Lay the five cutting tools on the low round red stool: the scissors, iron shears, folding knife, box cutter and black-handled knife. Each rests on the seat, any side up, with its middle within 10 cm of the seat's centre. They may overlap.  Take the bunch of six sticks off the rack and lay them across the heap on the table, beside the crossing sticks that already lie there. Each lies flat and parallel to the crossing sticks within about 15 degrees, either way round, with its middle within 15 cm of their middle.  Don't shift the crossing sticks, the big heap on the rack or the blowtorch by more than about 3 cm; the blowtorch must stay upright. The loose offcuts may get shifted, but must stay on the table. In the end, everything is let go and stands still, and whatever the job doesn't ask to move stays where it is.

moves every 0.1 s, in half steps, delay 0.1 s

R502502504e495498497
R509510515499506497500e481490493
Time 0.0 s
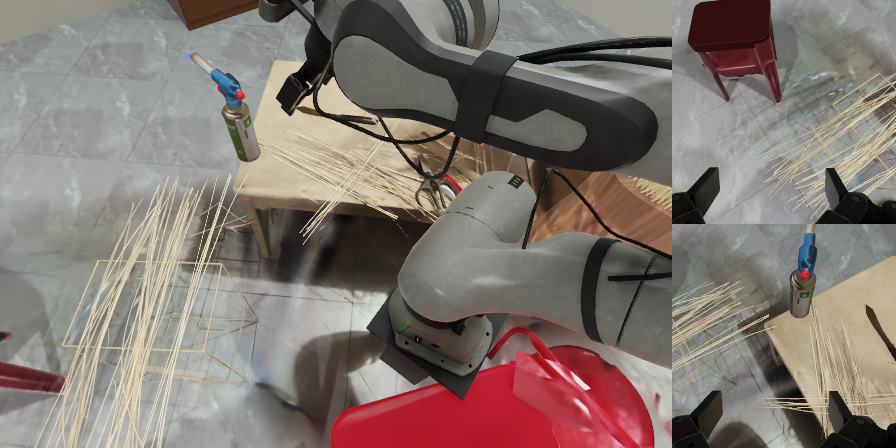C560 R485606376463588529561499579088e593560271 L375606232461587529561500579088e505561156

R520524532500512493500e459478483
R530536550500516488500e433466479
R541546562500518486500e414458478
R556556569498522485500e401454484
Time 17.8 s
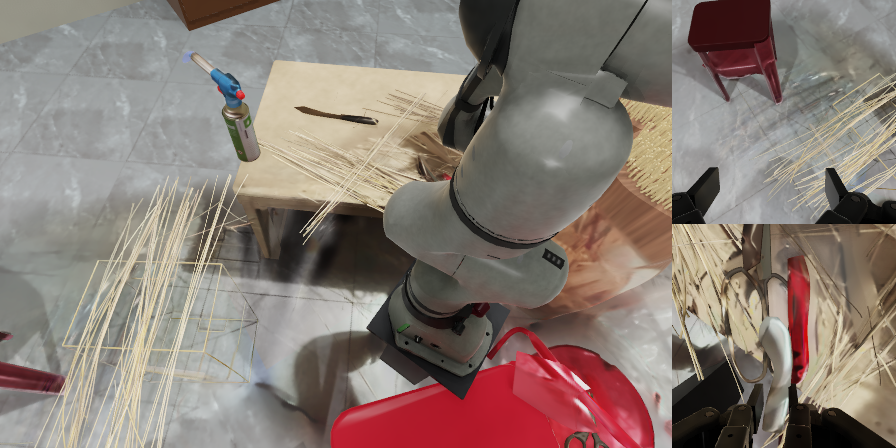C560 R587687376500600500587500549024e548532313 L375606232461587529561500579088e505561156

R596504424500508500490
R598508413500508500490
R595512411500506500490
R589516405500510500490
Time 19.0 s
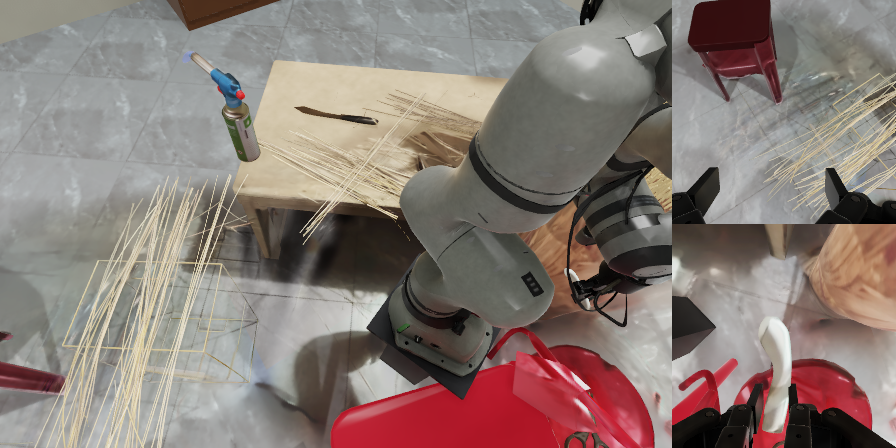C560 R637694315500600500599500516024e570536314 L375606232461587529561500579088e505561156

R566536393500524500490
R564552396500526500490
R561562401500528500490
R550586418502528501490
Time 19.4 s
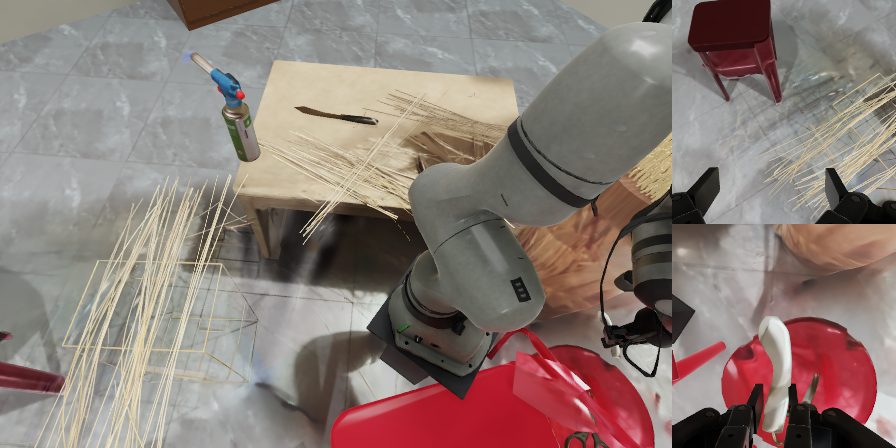C560 R648701294500600500600500499024e585542315 L375606232461587529561500579088e505561156

R543600428500526500490
R525620457501526498490
R513630475501528498490
R505634489501528498490
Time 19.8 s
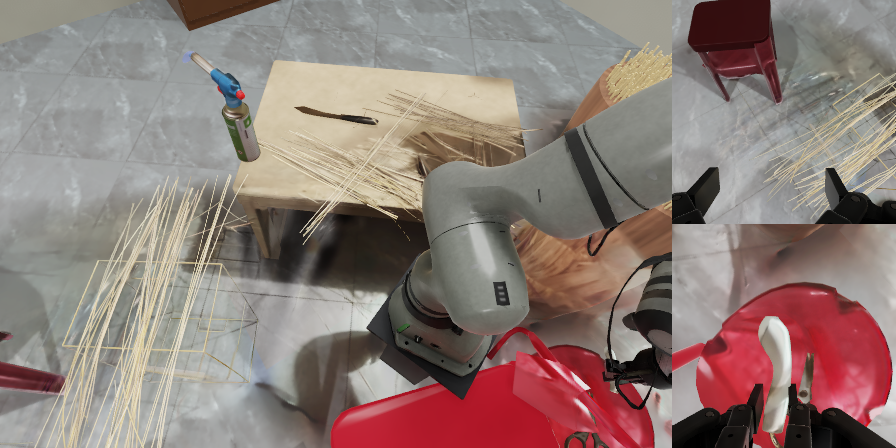C560 R655724279499600500597501476024e608561309 L375606232461587529561500579088e505561156

R510632488498528499490
R509620494498516499490
R507608497
R506576499
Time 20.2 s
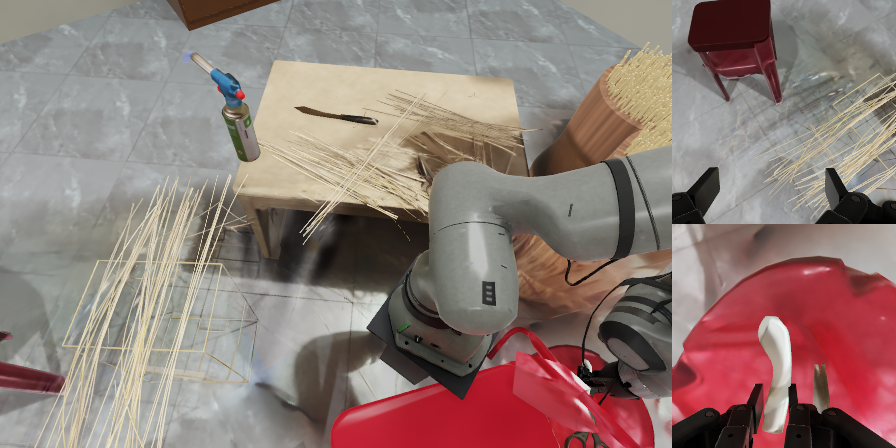C560 R655750278499600500593501462024e621582302 L375606232461587529561500579088e505561156

R505556496
R504534498
R503528499
R501516498
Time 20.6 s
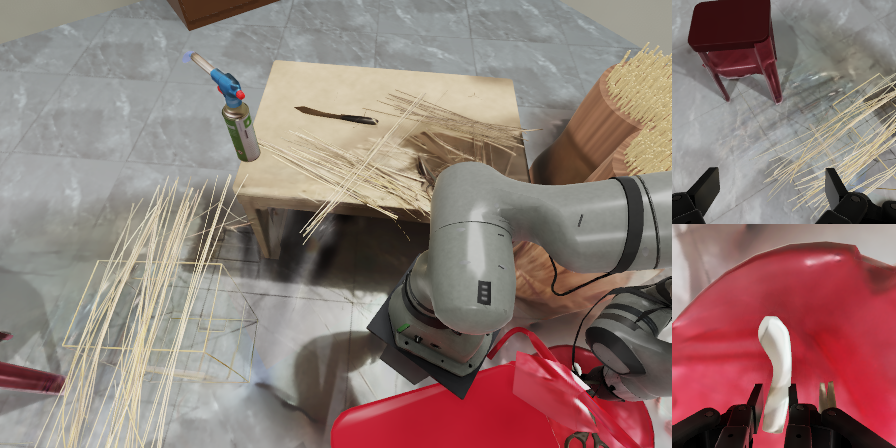C560 R656761277499600500593500462024e624593299 L375606232461587529561500579088e505561156

R500508496
R501500498501500498514
R499500497501500498513
R499500497500500500513e502502511
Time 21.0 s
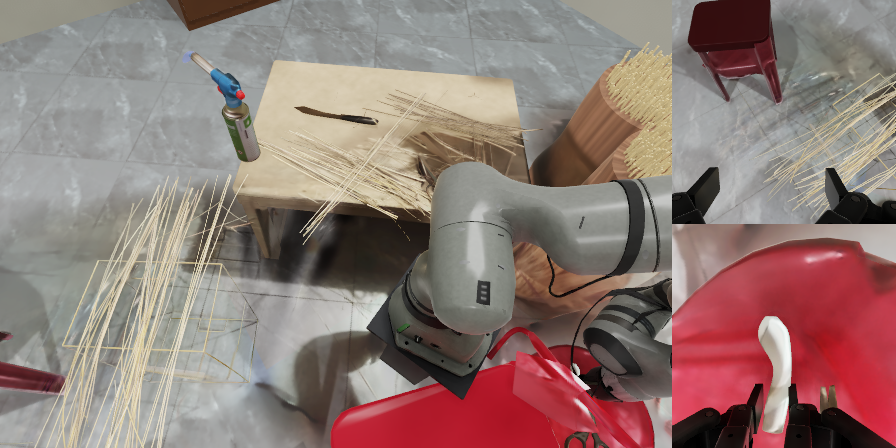C560 R656762277500600500593500462027e625595299 L375606232461587529561500579088e505561156

R498500499500500500506e504502517
R502500504
hold
R495502492
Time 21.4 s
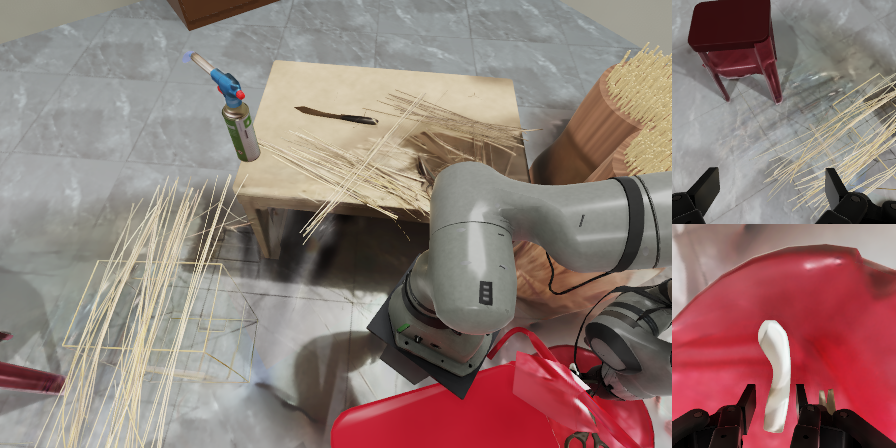C560 R656762278500600500593500462037e625595301 L375606232461587529561500579088e505561156

hold
R503500507
hold
hold
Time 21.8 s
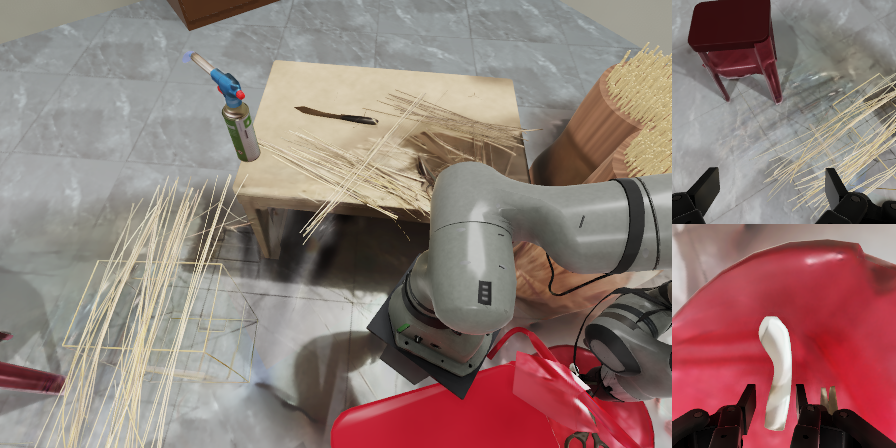C560 R656762278500600500593500462037e625595300 L375606232461587529561500579088e505561156

R498500496
hold
hold
hold
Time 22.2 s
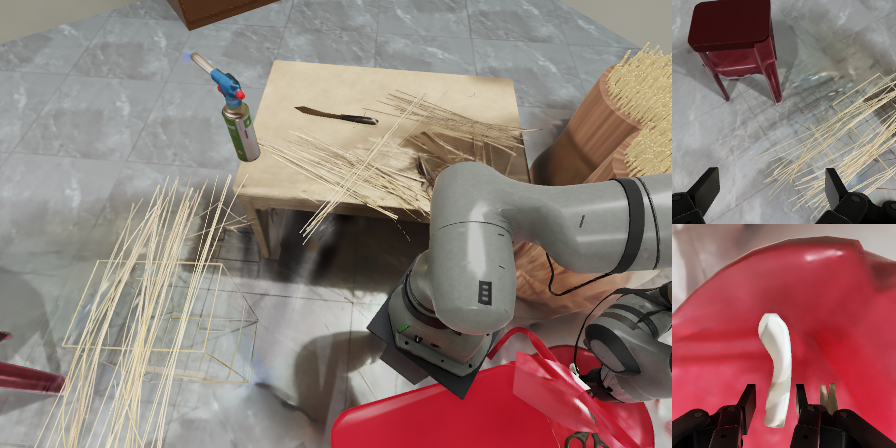C560 R656762277500600500593500462037e625594300 L375606232461587529561500579088e505561156

R500488500
R500476500
R500442500
R497418501
R497388505499494502500
R495374508499488502500
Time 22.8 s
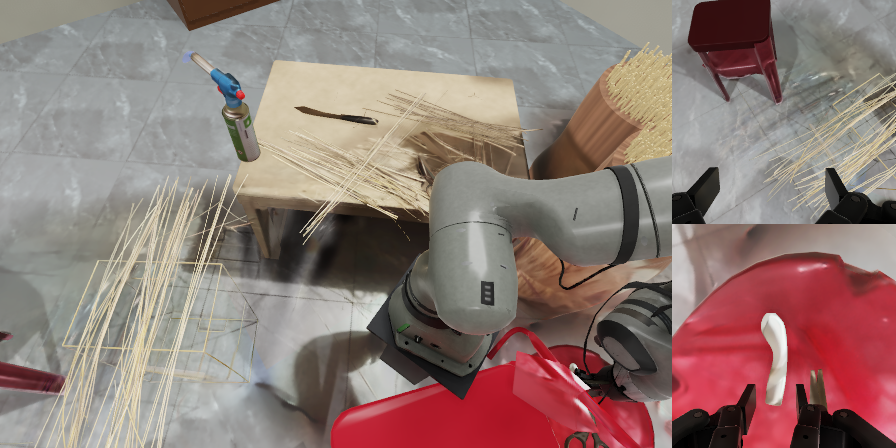C560 R657750277501600500593499463037e621583303 L375606232461587529561500579088e505561156

R491364513499480502500
R491364513499474502500
R482370524499472502500
R476376537501472503500
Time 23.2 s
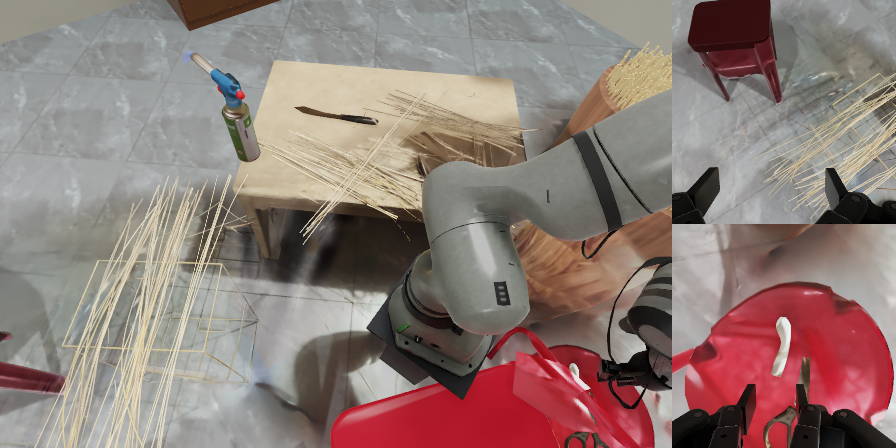C560 R657723280501600500598499479037e608561312 L375606232461587529561500579088e505561156

R458394566499472502500
R447410583499474502500
R435434598497474501500
R434444603497474501500
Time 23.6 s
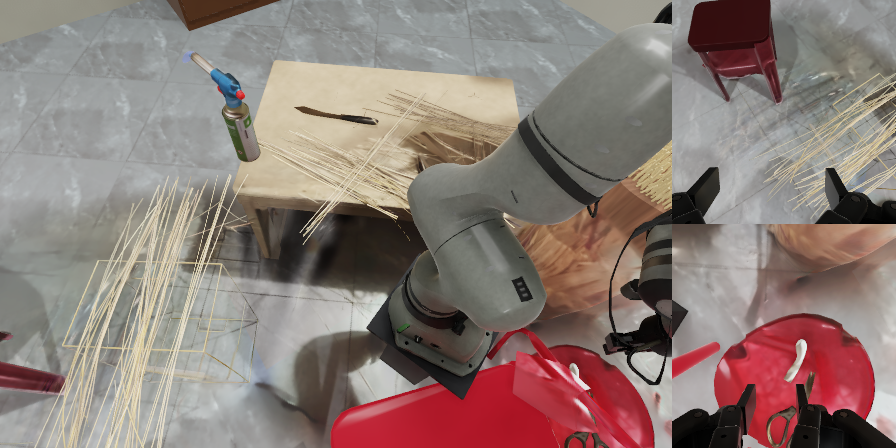C560 R650702294501600501600499500037e588544317 L375606232461587529561500579088e505561156

R433458605499476502500
R431466608500478500500
R431474608500478500500
R432476611498480499500
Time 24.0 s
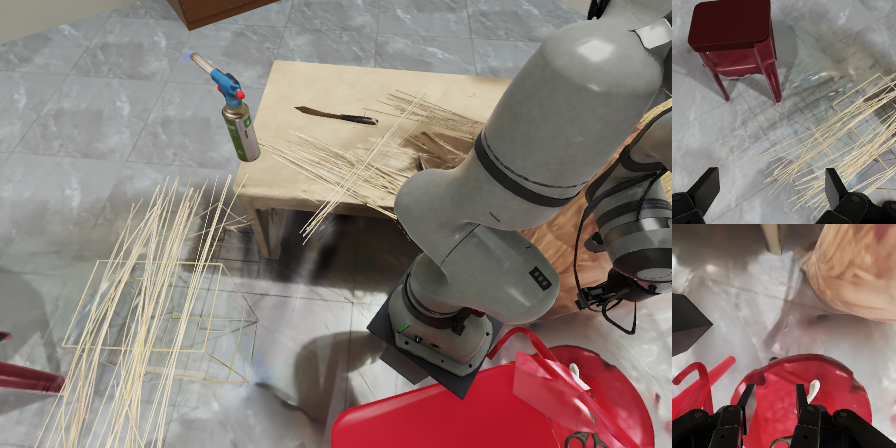C560 R636694317500600501598500518037e570536315 L375606232461587529561500579088e505561156

R430480610498480499500
R428480609498480499500
R422482607500480500500
R421482606499480502500
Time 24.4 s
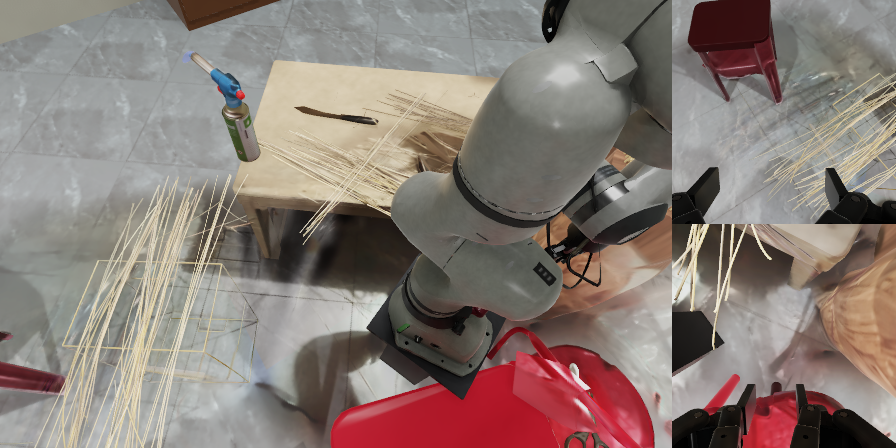C560 R622690340501600500594499534037e559533310 L375606232461587529561500579088e505561156

R417484604499486502500
R416486603500490500500
R410488599500494500500
R405488596500496500500
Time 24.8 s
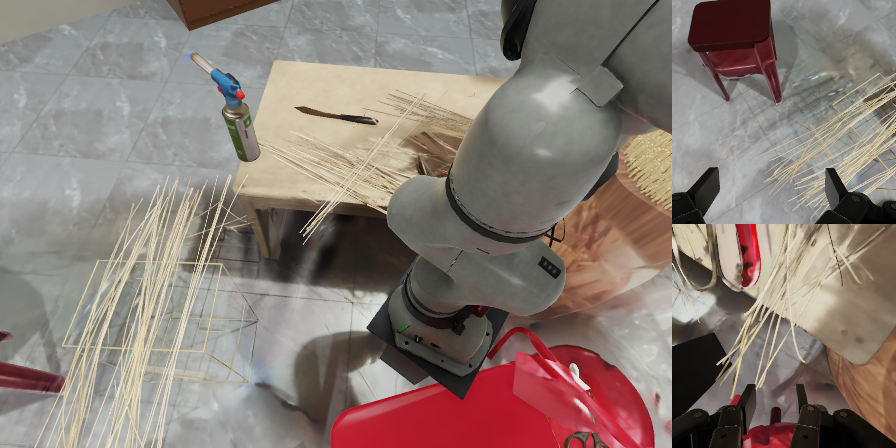C560 R608687359500600500590500543037e552533310 L375606232461587529561500579088e505561156

R405490593500494500500
R404490591500494500500
R402494587499496502500
R404494588499496502500
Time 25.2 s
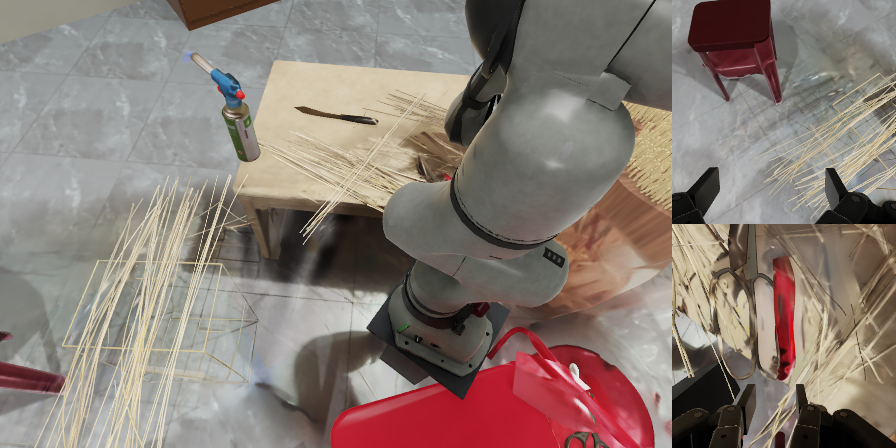C560 R586684381500600501588499548037e548532313 L375606232461587529561500579088e505561156

R418496576500496500504
R432496561500496500500
R459498535
R473500523
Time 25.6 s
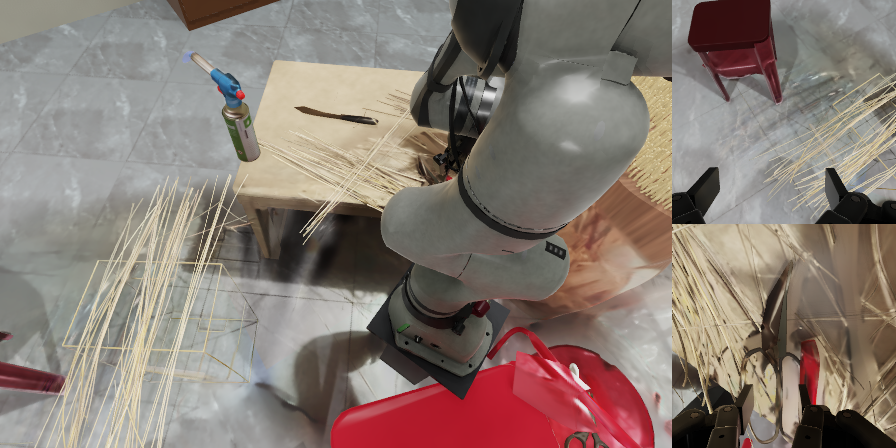C560 R571683395500600501586499551041e547533319 L375606232461587529561500579088e505561156

R493500507
R497502501
hold
hold
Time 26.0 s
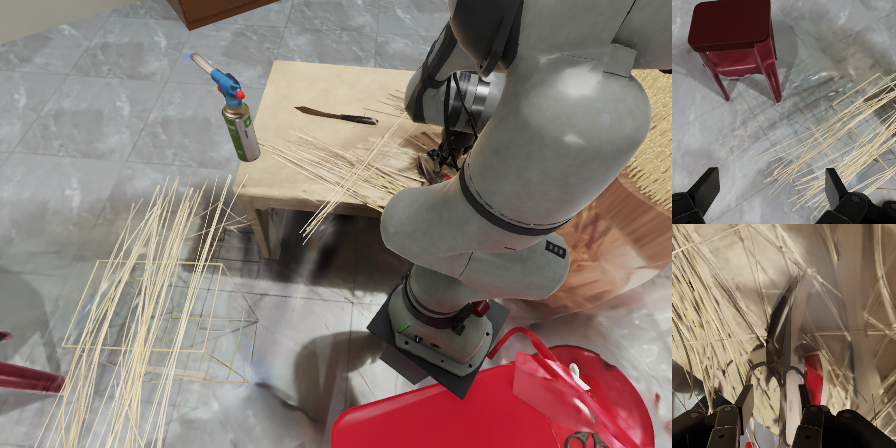C560 R568683398500600501586500551041e547533321 L375606232461587529561500579088e505561156

R496508502
R493514507
R486532522
R482544531
R486554526
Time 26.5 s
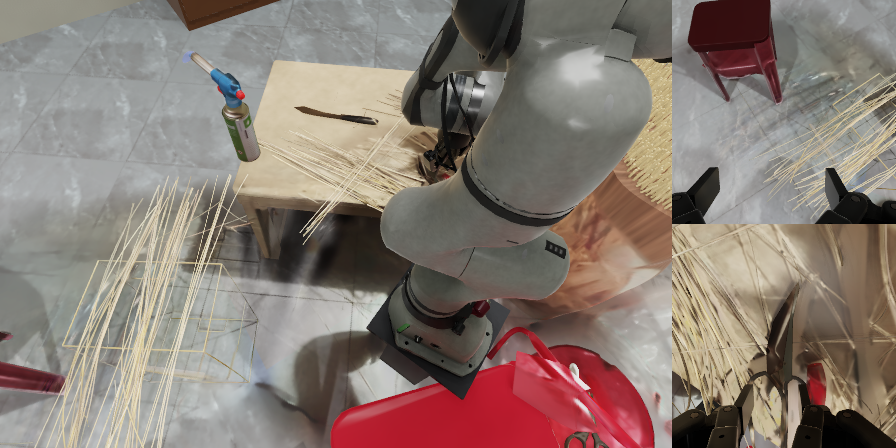C560 R566687400500600500586500551041e549534326 L375606232461587529561500579088e505561156

R491554518
R498540506
R501532503
R503520502
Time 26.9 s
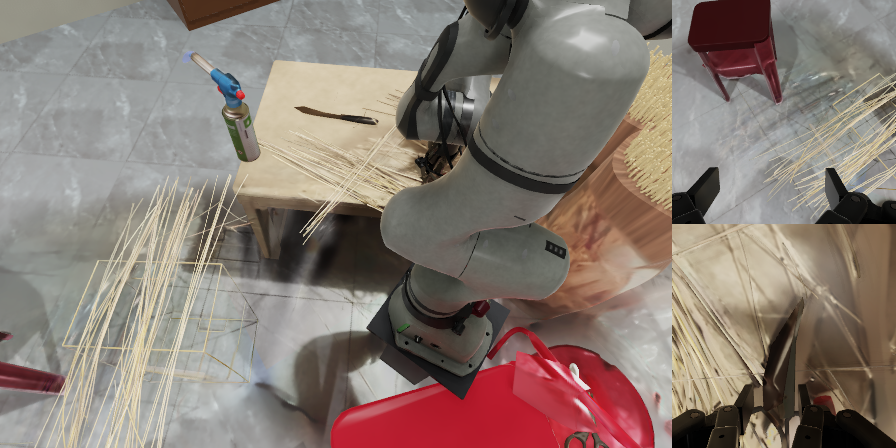C560 R564697403500600500586500551041e554538339 L375606232461587529561500579088e505561156

R502518501
R499510502500500500460
R500504500500500500460
R500500500501500498462
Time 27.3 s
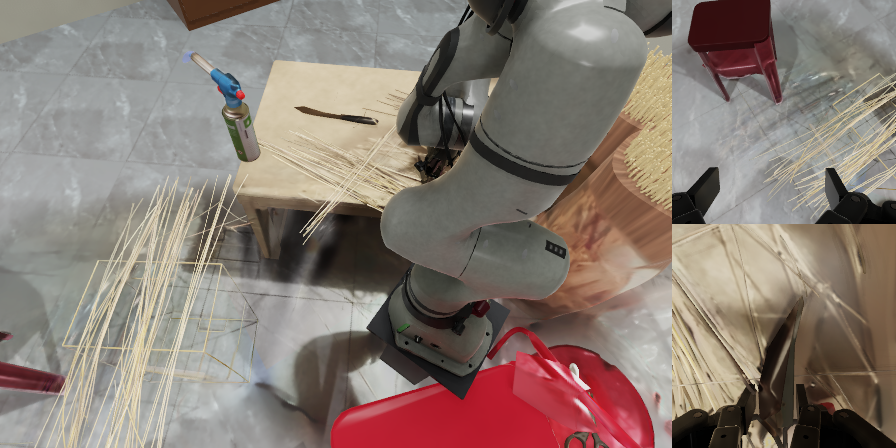C560 R564700403500600500586500551034e555539342 L375606232461587529561500579088e505561156

R500500500500500500468
R500500500500500500469
R500500500500500500469
R498494492
